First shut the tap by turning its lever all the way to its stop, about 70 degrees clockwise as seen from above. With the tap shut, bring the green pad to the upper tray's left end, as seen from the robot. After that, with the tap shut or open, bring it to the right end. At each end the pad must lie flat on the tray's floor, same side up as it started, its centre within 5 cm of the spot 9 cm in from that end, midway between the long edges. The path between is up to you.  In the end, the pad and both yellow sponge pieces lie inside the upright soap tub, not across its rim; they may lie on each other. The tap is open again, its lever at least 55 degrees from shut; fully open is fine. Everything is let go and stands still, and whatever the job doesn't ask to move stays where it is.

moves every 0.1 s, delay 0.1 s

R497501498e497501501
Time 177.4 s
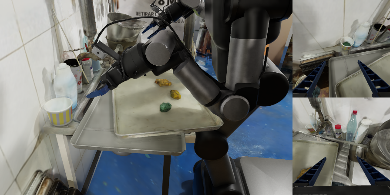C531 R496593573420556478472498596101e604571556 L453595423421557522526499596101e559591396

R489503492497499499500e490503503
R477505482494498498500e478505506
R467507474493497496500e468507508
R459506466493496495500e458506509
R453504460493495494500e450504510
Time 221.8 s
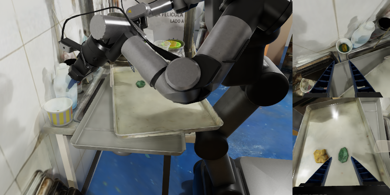C531 R491623521515579441401513494062e541544569 L432597433438574525538500593043e520565375

R499501499507511495500e506506502
R497499499507512496500e507506502
R495498500507513497500e508506502
R493497501506514498500e508506502
R491496502506516499500e509506503
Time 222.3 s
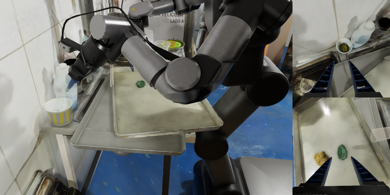C531 R488623523507586450404520520062e545547570 L432597433438574525538500593043e520565375

R489495504507517500500e510506503
R486492506507518502500e510506503
R485490507505519503500e510505503
R484488508504520503500e510505503
R482486512505521504500e510505502
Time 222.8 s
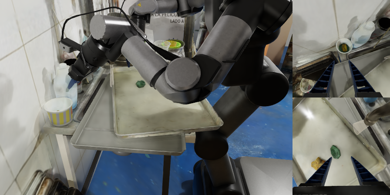C531 R481619527489592461417514555062e550549571 L432597433438574525538500593043e520565375

R481483512504521506500e510504503
R482481511502521506500e510504503
R482480514501520507500e510504502
R483479515500520508500e510504502
R484478514500520508500e510504502
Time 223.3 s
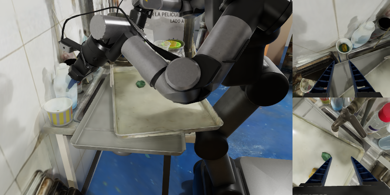C531 R471610533468591473441503581062e554551573 L432597433438574525538500593043e520565375

R485477514499519508500e508503502
R486477514498517508500e508502502
R488478514498516508500e508502502
R489479513498515508500e507502501
R491481511498513507500e506502501
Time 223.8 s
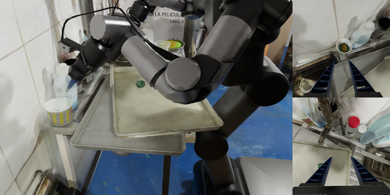C531 R463597542447584486473499596062e559552574 L432597433438574525538500593043e520565375

R493483510498510506500e505501501
R495486508498508505500e504501501
R497490506499506504500e503501500
R498494503500504502500e502501500
R499497501e500500500
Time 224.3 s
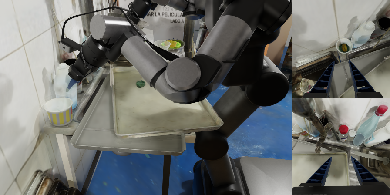C531 R461591545439579492486500599062e560553574 L432597433438574525538500593043e520565375

hold
hold
hold
hold
R495505498499500500538
R489511496500500500538
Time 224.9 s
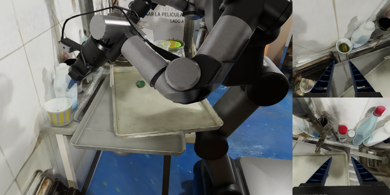C531 R460592545439579492486500599076e559553574 L432597433438574525538500593043e520565375

R487515495500500500524
R487514493499500500506e491500497
R486512496e490497498
R486509501
R485504503
